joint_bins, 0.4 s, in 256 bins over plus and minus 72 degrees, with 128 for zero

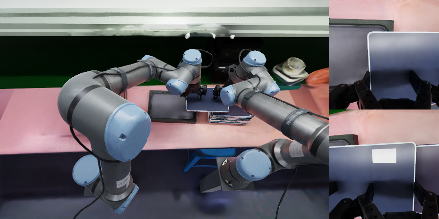R joints -71 -79 -134 -53 99 22, 374 -297 131, 1 16 -99, -6 -98 -16, 71. L joints -125 -108 -104 -54 82 -32, 384 -143 128, -1 -16 -99, -7 -98 16, 71. Camera -135 44 943, 48 -3 -87, -3 -100 2

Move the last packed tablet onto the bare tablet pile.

101 126 131 123 129 100 204 115 112 150 123 129 114 204
